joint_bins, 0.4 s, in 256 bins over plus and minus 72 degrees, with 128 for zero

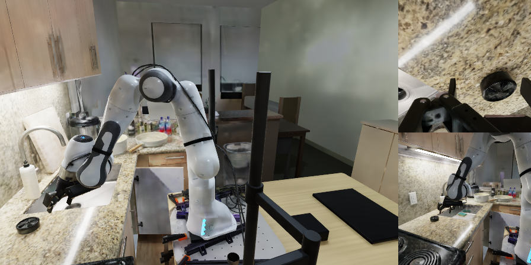R joints -3 14 -7 -139 -5 179 35, 592 -100 97, 42 -9 -90, 57 80 19, 78. Camera 181 811 673, -20 -94 -29, -98 21 0

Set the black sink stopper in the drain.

131 139 125 141 122 131 115 255
